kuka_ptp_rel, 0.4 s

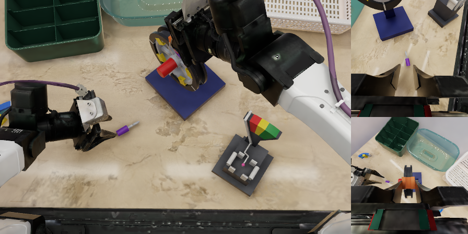R joints 38 92 87 -26 -4 -2, 364 -4 262, 62 58 -53, 68 -74 -1, 38. L joints -5 74 27 -4 52 45, 252 160 64, 30 -82 -48, -94 -34 -1, 38. Camera -2 -2 848, 33 1 -94, 1 -100 -1

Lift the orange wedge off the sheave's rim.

R: PTP_REL {A1 0.05, A2 0.03, A3 -0.12, A4 0.00, A5 0.27, A6 0.46}
R: GRIP(24.2)
L: GRIP(38.7)
